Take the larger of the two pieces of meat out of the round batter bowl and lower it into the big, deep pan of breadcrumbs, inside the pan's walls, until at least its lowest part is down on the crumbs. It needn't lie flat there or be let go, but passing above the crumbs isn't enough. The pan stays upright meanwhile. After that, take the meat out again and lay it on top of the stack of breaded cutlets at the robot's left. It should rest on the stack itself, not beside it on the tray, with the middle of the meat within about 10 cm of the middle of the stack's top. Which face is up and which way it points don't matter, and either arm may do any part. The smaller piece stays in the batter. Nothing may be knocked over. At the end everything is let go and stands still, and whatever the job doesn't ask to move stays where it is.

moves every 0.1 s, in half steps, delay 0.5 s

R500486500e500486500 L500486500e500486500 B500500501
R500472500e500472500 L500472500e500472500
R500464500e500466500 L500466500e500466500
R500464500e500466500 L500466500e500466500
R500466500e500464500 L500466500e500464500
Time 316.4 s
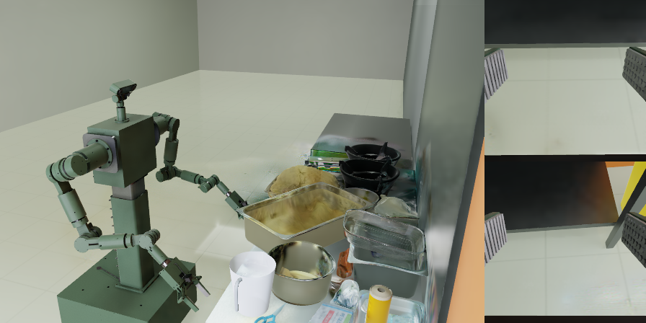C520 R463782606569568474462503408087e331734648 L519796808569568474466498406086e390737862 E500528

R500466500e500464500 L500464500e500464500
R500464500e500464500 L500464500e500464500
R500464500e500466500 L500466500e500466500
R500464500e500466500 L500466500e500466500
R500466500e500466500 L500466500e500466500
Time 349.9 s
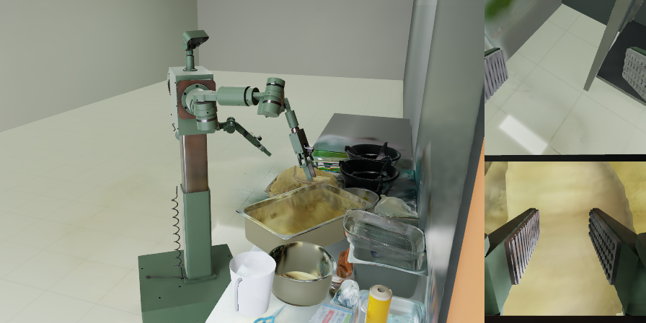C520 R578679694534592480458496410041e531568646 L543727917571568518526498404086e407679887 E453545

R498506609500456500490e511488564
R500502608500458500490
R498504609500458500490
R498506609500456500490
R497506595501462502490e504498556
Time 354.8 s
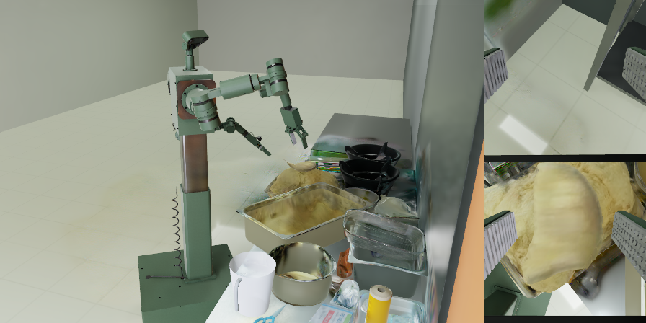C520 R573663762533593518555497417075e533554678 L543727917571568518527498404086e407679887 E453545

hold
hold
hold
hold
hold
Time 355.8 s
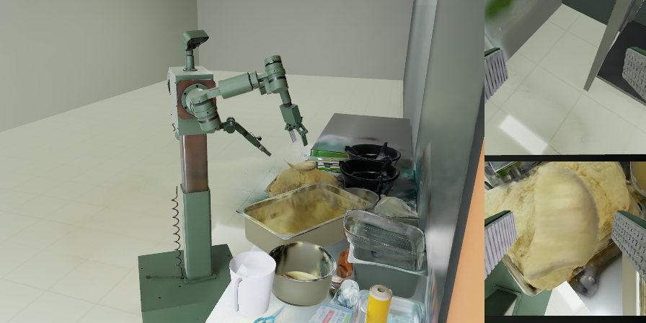C520 R573660762533593518555497417075e531552678 L543727917571568518527498404086e407679887 E453545

done
